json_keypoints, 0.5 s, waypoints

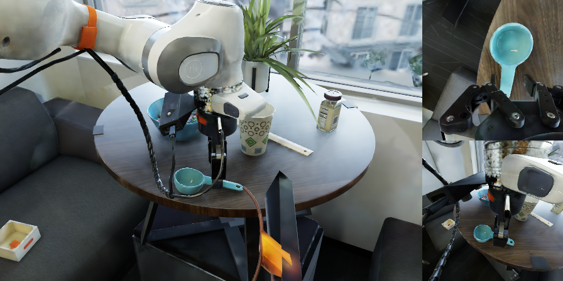R 524 -127 32, -1 0 -100, 75 67 -1, 53. Camera 59 -498 488, 65 54 -53, 64 -77 0
{"arm": {"points": [524.1, -126.3, 152.3, 496.2, -150.9, 32.5, 550.8, -102.2, 32.1]}}

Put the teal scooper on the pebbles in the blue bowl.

{"arm": {"points": [517.2, -124.1, 139.2, 509.9, -131.0, 19.2, 524.9, -117.6, 19.2]}}
